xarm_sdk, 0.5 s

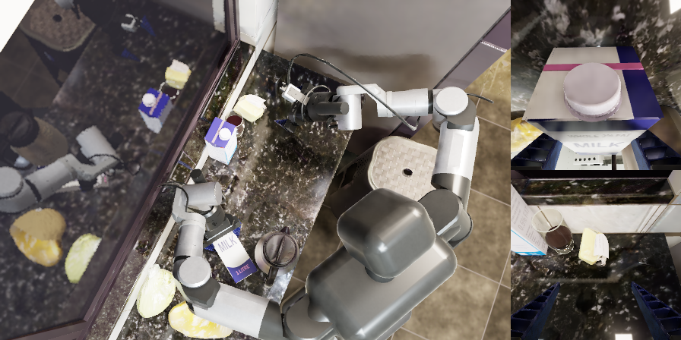R 538 -175 135, 63 33 -70, 47 -88 0, 103. L 305 235 43, -42 4 -90, -9 -100 0, 76. Camera 159 244 1541, 18 -15 -97, -61 -79 1
right.set_servo_cartesian([537.9, -175.5, 134.7, 179.8, -45.3, 28.1])
right.set_gripper_position(846)
left.set_servo_cartesian([305.1, 234.6, 42.7, 179.9, 25.2, -5.5])
left.set_gripper_position(623)

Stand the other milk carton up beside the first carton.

right.set_servo_cartesian([537.8, -175.6, 134.4, 179.8, -45.3, 28.0])
right.set_gripper_position(847)
left.set_servo_cartesian([309.9, 236.4, 68.7, 179.9, 25.2, -5.6])
left.set_gripper_position(296)
